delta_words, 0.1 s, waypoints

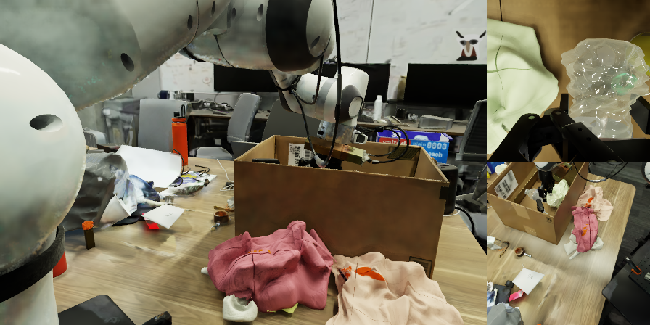R 199 329 826, -20 98 4, -92 -20 35, 64. Camera 469, 0 27 96, 100 0 0

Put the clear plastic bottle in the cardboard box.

R right 4 down 72 away 14 tipaway 2 cw 1 tipright 1 close 39
